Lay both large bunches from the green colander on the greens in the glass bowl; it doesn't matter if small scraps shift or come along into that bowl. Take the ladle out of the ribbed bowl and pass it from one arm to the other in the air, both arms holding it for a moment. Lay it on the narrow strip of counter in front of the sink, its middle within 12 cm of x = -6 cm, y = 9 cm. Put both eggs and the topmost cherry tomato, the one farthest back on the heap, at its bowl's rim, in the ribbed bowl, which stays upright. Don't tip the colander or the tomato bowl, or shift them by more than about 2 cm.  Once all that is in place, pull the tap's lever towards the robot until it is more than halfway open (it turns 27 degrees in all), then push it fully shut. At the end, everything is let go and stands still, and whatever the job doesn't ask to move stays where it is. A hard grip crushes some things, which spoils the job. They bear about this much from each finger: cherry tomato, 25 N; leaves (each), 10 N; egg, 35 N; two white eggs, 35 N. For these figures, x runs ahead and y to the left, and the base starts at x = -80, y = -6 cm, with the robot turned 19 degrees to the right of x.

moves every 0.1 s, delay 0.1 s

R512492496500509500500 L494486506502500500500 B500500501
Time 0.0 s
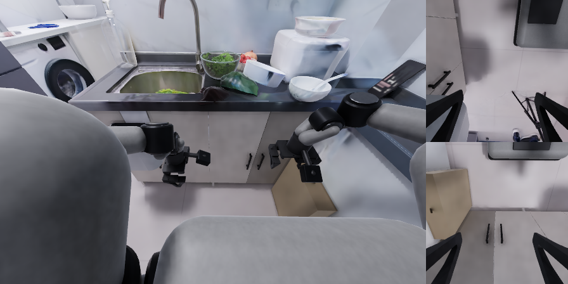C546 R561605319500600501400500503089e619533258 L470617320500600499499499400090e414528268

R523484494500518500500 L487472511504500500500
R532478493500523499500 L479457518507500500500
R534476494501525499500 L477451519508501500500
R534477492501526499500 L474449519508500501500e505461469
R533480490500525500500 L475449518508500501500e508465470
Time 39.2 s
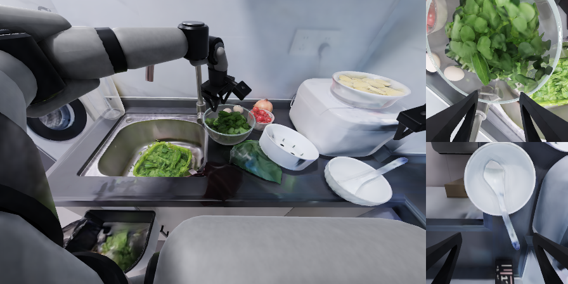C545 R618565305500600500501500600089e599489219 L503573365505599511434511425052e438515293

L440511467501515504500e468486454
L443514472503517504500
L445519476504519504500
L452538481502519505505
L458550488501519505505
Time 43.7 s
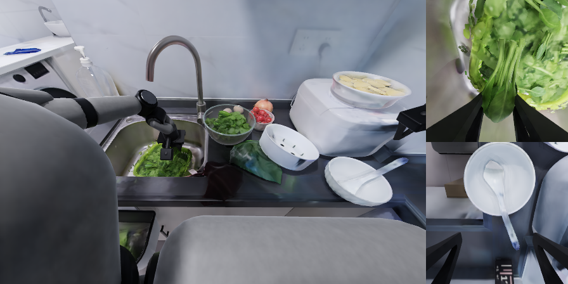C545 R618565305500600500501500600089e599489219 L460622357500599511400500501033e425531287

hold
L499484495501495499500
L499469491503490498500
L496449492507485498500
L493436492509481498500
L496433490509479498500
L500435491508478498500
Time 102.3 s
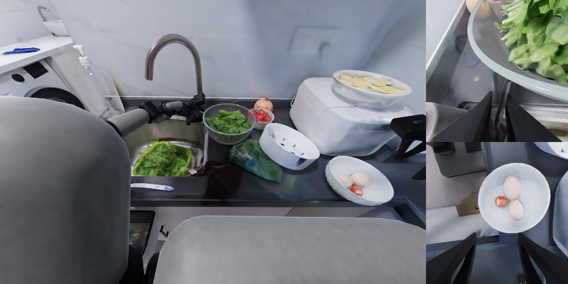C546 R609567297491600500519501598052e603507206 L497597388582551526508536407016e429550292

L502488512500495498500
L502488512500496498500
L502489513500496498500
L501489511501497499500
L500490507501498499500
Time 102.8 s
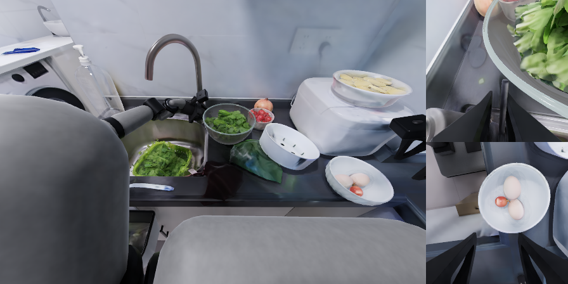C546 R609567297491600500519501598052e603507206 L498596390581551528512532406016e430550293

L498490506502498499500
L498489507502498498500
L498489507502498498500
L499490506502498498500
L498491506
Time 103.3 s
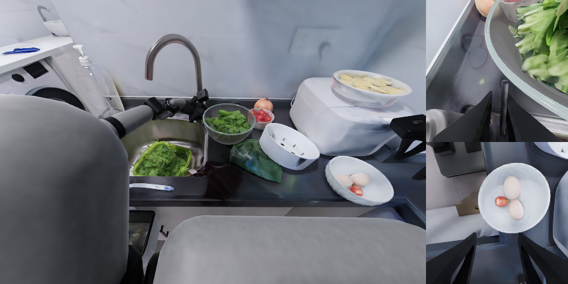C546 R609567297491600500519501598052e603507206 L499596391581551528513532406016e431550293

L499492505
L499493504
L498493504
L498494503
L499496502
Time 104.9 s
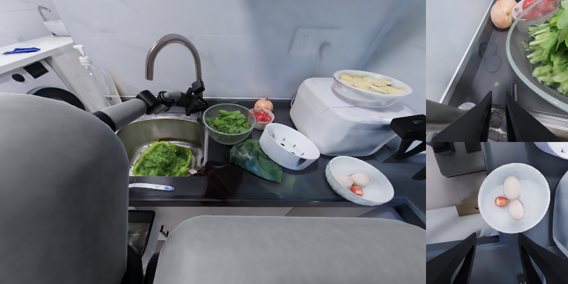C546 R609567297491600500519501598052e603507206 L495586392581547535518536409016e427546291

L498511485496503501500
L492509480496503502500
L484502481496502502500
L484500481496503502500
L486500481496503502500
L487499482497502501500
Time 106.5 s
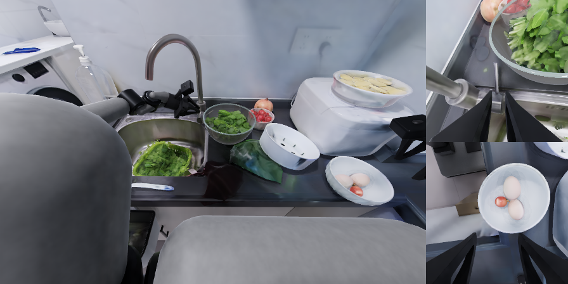C546 R609567297491600500519501598052e603507206 L486585383581551530514532406016e421540284

hold
hold
hold
hold
hold
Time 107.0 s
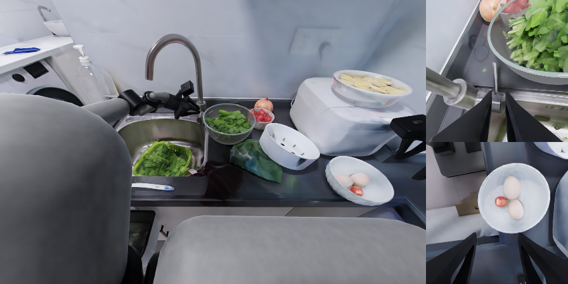C546 R609567297491600500519501598052e603507206 L486585383581551530514532406016e421540284

hold
hold
hold
hold
hold
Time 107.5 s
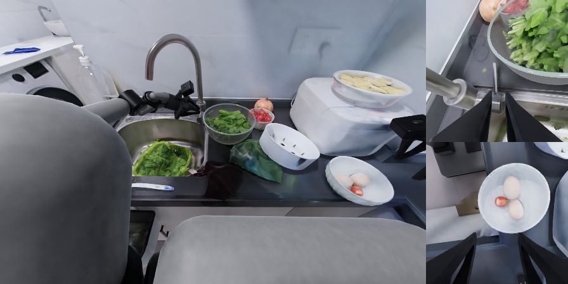C546 R609567297491600500519501598052e603507206 L486585383581551529514532406016e421540284

hold
hold
hold
hold
hold
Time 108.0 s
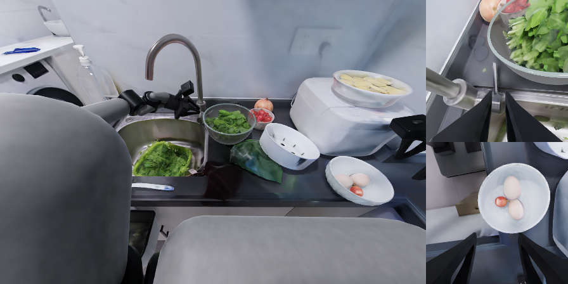C546 R609567297491600500519501598052e603507206 L486585383581551529514532406016e421540284

done
